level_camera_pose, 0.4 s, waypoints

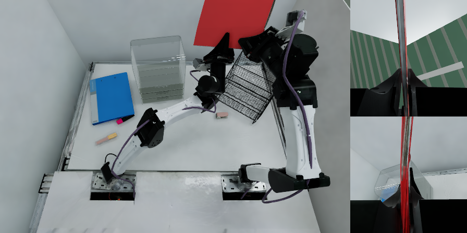R 226 431 517, -32 1 95, 81 51 27, 6. L 183 468 577, 1 -52 85, -81 -50 -30, 7. Camera 965, 0 88 48, 100 0 0
R556608379468501595581551527006 L546617394501448585419450470007

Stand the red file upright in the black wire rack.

R556607379469500595581552527000 L546617394501448585419450470030
